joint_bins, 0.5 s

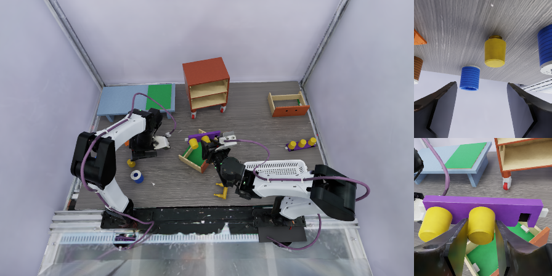R joints 66 73 27 45 46 15, 244 -21 208, 93 36 -1, 35 -90 -25, 29. L joints -19 100 67 -66 -19 54, 264 301 83, -3 35 -94, -96 -27 -7, 60. Camera -164 -24 929, 51 0 -86, -1 -100 -1

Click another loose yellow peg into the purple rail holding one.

128 128 128 128 128 128 0 128 127 128 129 128 128 170
